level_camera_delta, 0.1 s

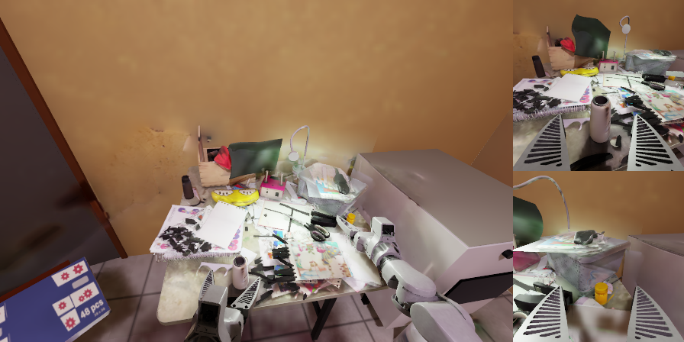R 391 588 559, 7 31 95, 100 0 -7, 119. L -49 548 303, 15 42 89, 99 0 -16, 119. Base. Camera 648, 1 55 83, 100 -2 0

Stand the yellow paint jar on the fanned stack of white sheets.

R502509502500499500455 L502502507500500500500 B500500500
